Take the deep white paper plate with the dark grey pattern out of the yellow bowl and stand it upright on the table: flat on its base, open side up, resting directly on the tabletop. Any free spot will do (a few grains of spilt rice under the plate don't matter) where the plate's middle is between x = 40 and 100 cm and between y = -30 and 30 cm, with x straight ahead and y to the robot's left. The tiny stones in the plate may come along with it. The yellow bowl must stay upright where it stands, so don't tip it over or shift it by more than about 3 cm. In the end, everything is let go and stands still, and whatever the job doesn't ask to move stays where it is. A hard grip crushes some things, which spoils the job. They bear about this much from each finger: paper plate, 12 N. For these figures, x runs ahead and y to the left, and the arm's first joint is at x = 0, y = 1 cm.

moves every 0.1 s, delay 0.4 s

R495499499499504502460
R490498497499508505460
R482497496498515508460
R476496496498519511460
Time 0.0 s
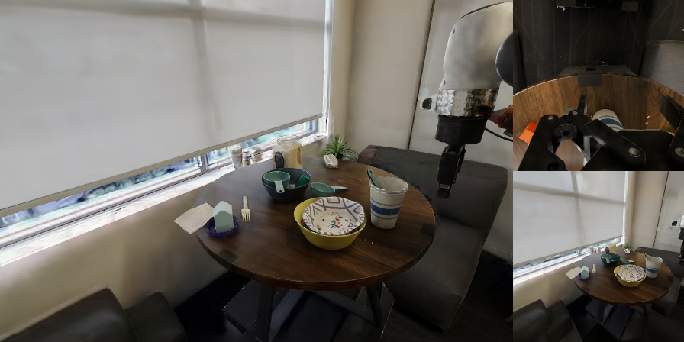C523 R599573369500600498432498427088e683492288

R473496496498522512460
R472497497498524513461
R473497497498525513471
R473498498498525513480
R474498499498525513489
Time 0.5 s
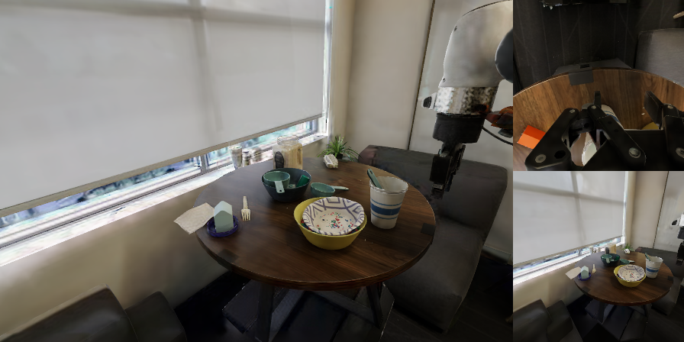C523 R593572368492600495422491438048e683492287

R475498499498525513500
R476498500498525513500
R477498501498525513500
R477499503498525513500
R477500504498525513500
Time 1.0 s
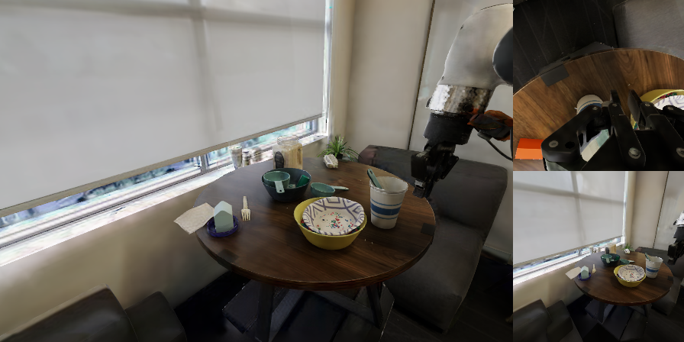C523 R582572368475597496410476463019e683493287

R477500505498525513500
R479501506498524512500
R485500504498518509500
R488501505498516508500
R489500505498514507500
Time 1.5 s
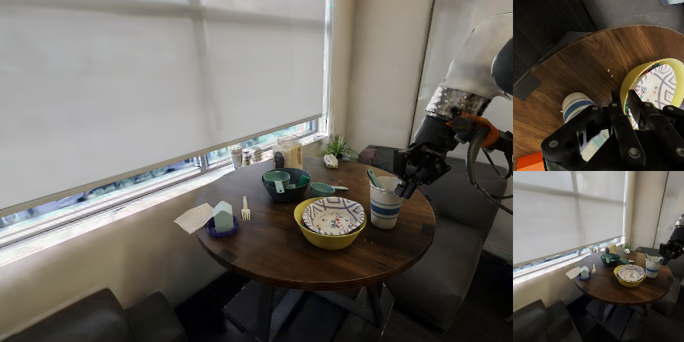C523 R572572370460592502409461490019e682493285

R490501506499514507500
R491501505499511506500
R491502505499510505500
R491502505499510505500
R490502505499511505500
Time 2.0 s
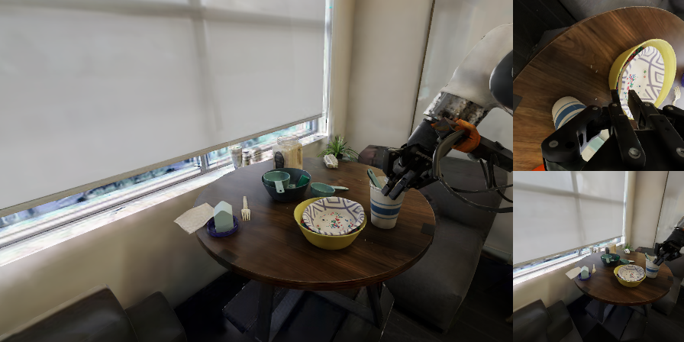C523 R567572372452587509413452508019e681493285

R491502505499509504500
R494502503499507503500
R496501503499505502500
R498501502499504502500
R498500502500503501500
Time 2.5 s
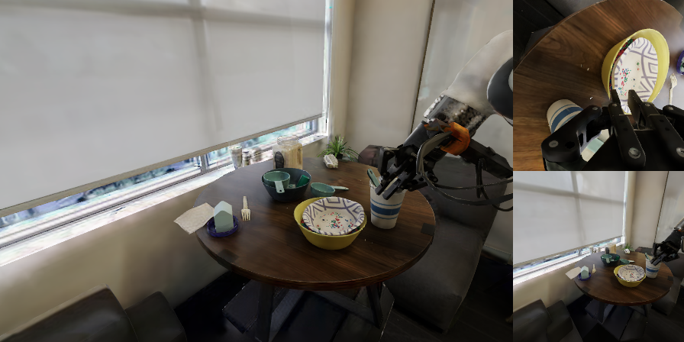C523 R564572373449585513417447517019e680493285

R498500501
hold
hold
hold
hold
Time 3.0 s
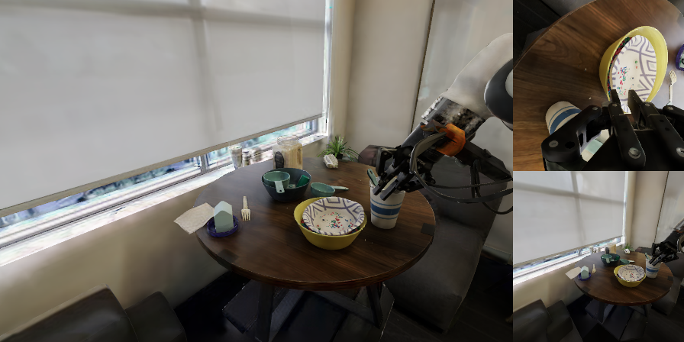C523 R563573373448584514418446520019e680492285

hold
hold
hold
R495508501501501500500
R490516502503503499500
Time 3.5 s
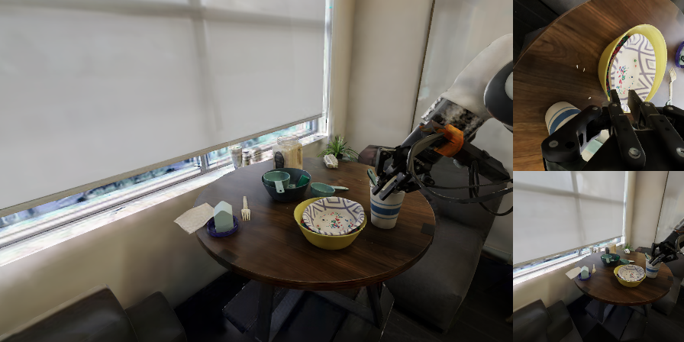C523 R563573374448584515419446521019e679492285

R487524503504504499500
R486528503504504498500
R489526503502503499500
R492521503
R494516503
R495512502
R494508501
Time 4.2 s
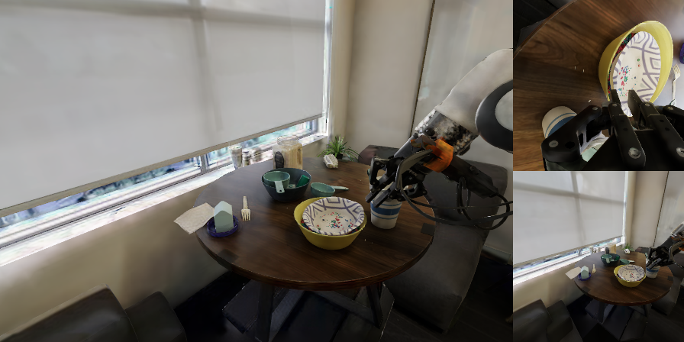C523 R559580374450584521419446522019e675491287

R493505500
R490503500
R488500500
R483500501
R479499503
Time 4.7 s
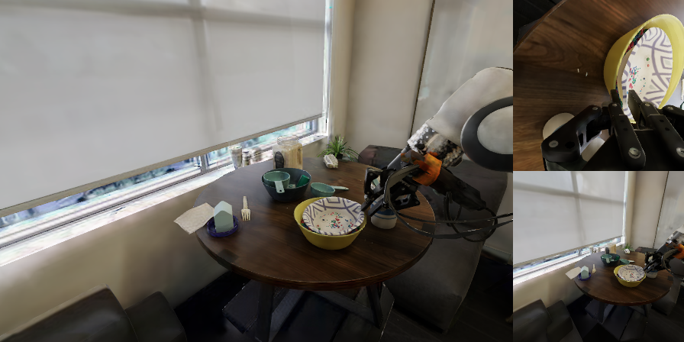C523 R558585376450584522419446525019e671489291

R478504504
R480508504
R483511503
R484514501
R486516500499497499500
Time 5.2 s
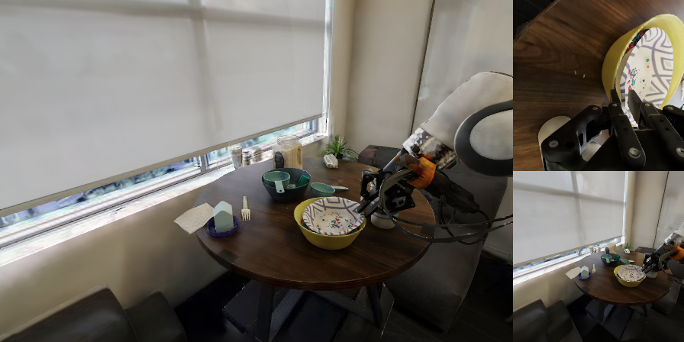C523 R555586377450584522419446524019e668489293

R489518499499497498500
R491519499498497498500
R492520499498497498500
R494518498498497498500
R497515499499497498500
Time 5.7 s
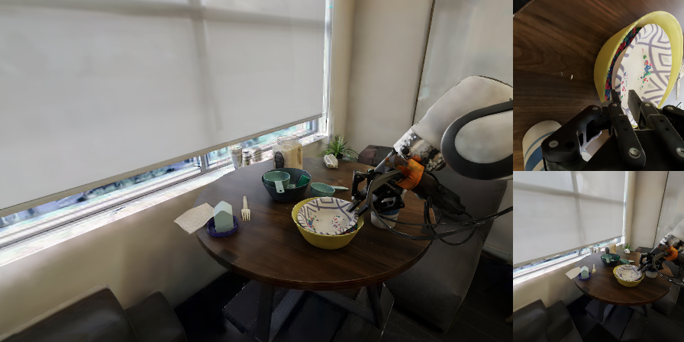C523 R551587379449583524421444524019e664488297

R498510499499497498500
R499507499500497498500
R500506498500497499500
R500505498500497499500
R500505499500497499500
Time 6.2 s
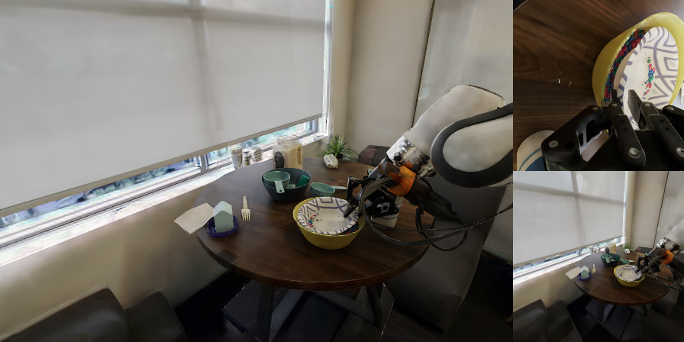C523 R549590379450583523420445525019e661487301

R500504499
R501503500
hold
hold
hold
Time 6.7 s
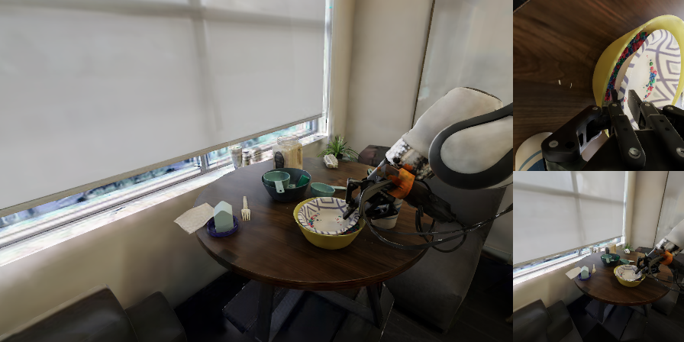C523 R549592378450584522419445523019e661487301

hold
hold
hold
hold
hold
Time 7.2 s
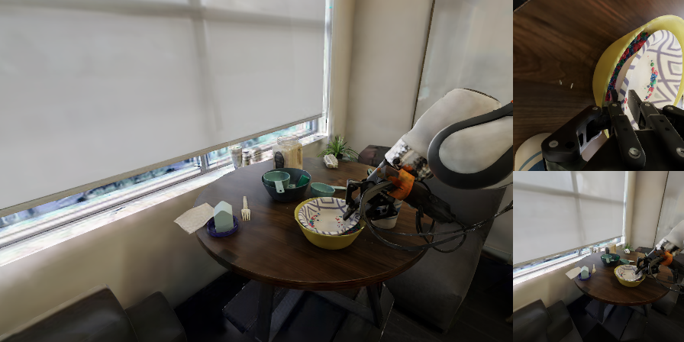C523 R549592378450584522419446523019e661487302

R500499499500500502491
R500498499501500504491
R500497499502500506494
R499495500504500508500
R499493500505500509500
R499492501505500509500
R500488500505500508500
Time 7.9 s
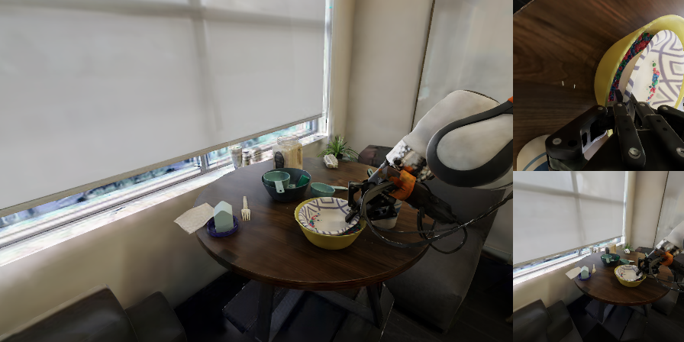C523 R549593378448583520420444523009e661487303

R500485500505500507500
R502477500504500506500
R503470499504500506500
R504461499503500505500
R505456497503500504500
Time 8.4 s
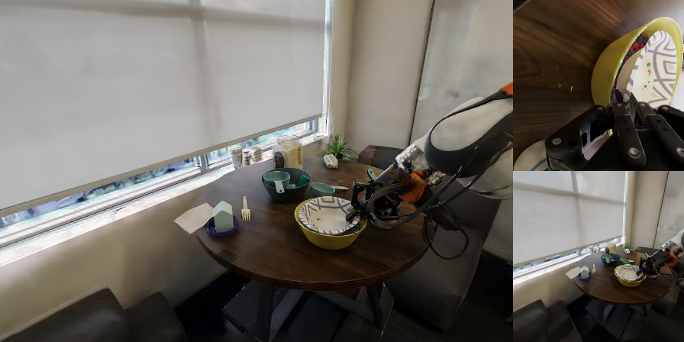C523 R549592378440576523426436521010e664487306

R506464496502501503500
R506475495
R506485494
R504491495
R503492496
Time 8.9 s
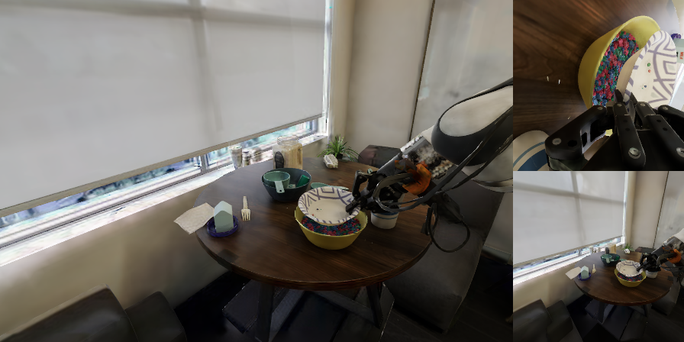C523 R549583379436573524429432518010e668487304

R502491497
R502492497
R502493497
R502496498
hold
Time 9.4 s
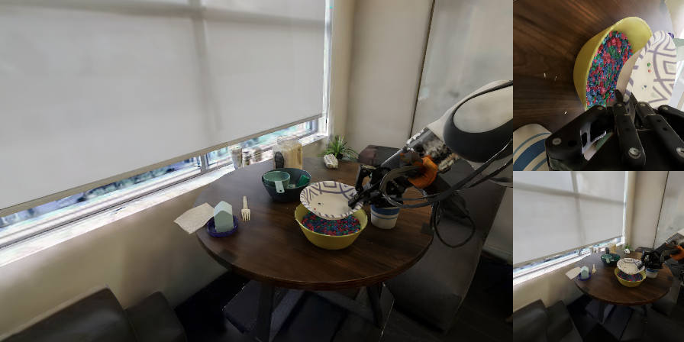C523 R550581378436573525429432518010e671488301

hold
hold
R498502501
R498501501
R498501501
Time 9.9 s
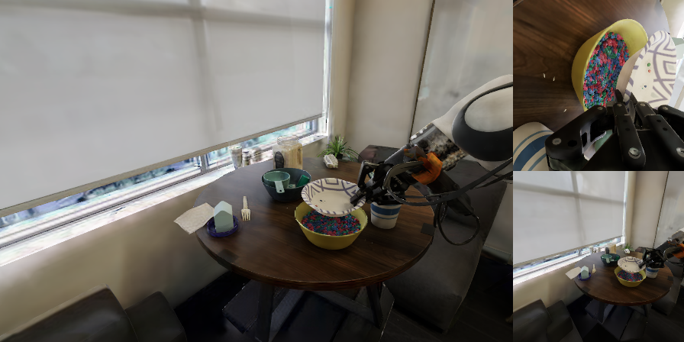C523 R551579377436572526430431519010e673488299

R498501501
R498501501
R498501501
R498501501
R498501501
R498501501
R498500501
R498499501
R498498501
R498498501
R498499501
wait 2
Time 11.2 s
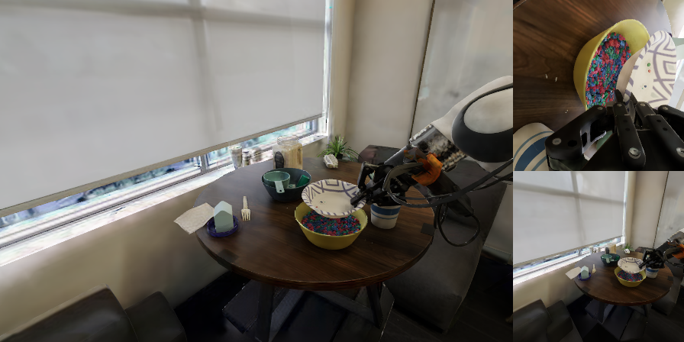C523 R551579377436572525430431519010e672488299

hold
hold
hold
hold
R499488502
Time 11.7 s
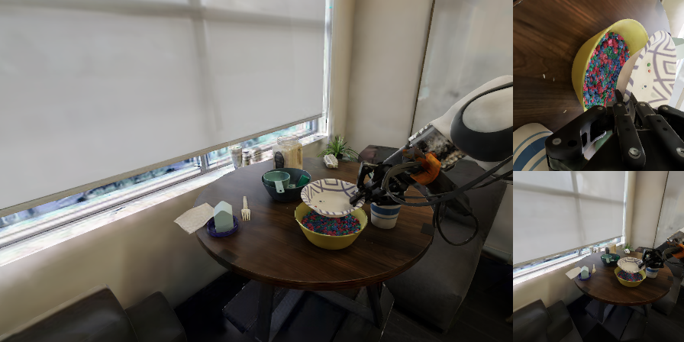C523 R550579377436572525430431519010e672488299

R498477503499500500500
R498461508
R501449512497501500500
R510444524496502500500
R519445534495503499500
R526461539495503499500
R530477541495502498500
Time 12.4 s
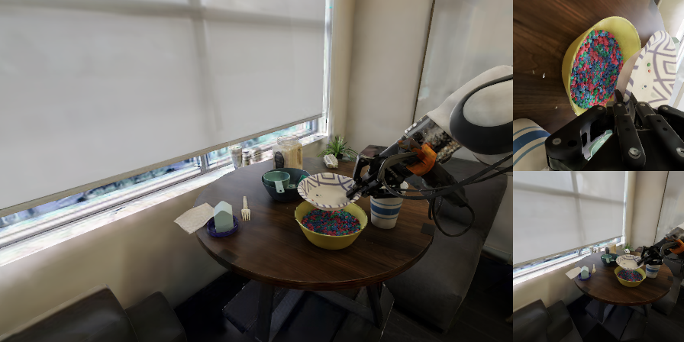C523 R548572379436572525430431519010e672489297

R529490539496502498500
R529497538496500498500
R527501539497499498500
R526503540497499498500
R526503541497499498500
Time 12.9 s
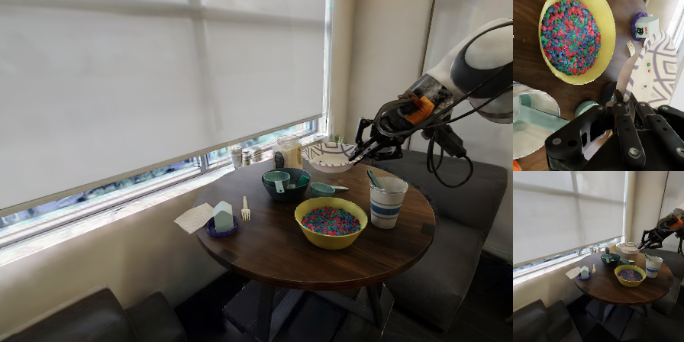C523 R555557394436573524431432525010e673489294

R526503541497499498500
R525502541498498498500
R526502541498498498500
R526501541497498498500
R525501541497499498500
